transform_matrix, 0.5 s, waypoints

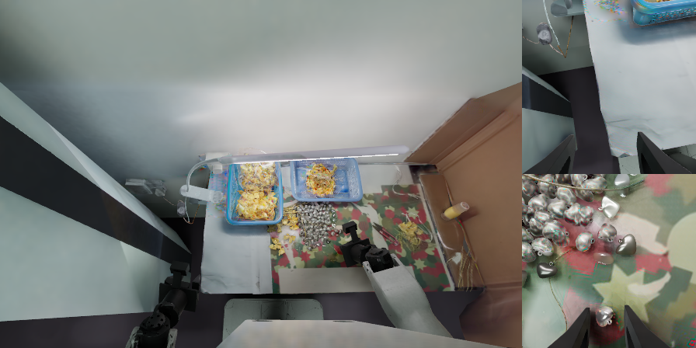R 349 -245 14, 39 16 -91, 34 -94 -2, 27. L 230 275 152, 63 -11 -77, -16 -99 0, 49. Base. Head 0 63. Camera 160 61 979, 45 0 -89, 1 -100 0
right matrix: 0.853 0.345 0.392 0.349 0.304 -0.938 0.164 -0.245 0.424 -0.021 -0.905 0.014; gripper: 0.027
left matrix: 0.757 -0.164 0.633 0.230 -0.127 -0.986 -0.105 0.275 0.642 -0.001 -0.767 0.152; gripper: 0.049
base: 0.000 0.000 0.000
head: 0.000 1.101

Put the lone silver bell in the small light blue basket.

right matrix: 0.855 0.344 0.389 0.349 0.302 -0.939 0.167 -0.243 0.422 -0.025 -0.906 0.015; gripper: 0.010
left matrix: 0.748 -0.164 0.643 0.231 -0.133 -0.986 -0.096 0.275 0.650 -0.014 -0.760 0.152
